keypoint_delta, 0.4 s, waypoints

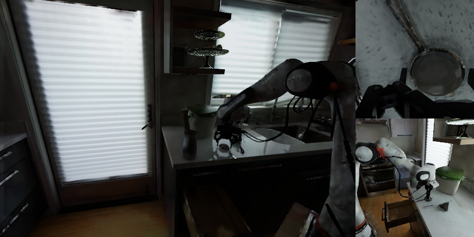R 336 464 890, 0 100 1, -94 -1 34, 83. Camera 475, 1 29 96, 100 -3 0

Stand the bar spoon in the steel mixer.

R484457432491501498495498482
